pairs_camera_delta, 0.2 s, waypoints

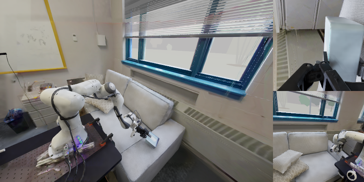R 135 487 969, 80 53 -28, -31 77 55, 43. Camera 1000, 4 -90 -44

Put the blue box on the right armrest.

position x=-7 y=+18 z=-2 rotation rx=+1.0 ry=+0.3 rz=+1.5 grip=-40
